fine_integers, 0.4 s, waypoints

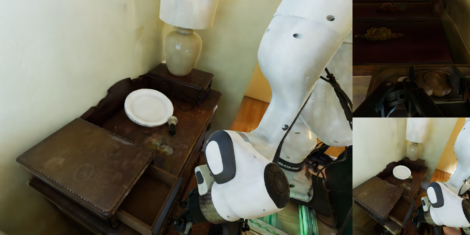R 264 337 43, 44 0 -90, 0 100 0, 50. Camera 225 557 604, 28 -71 -64, -89 -44 9
26396,33736,4285,-48,26873,-6,5031

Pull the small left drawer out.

21763,33713,4193,-74,27019,-11,986
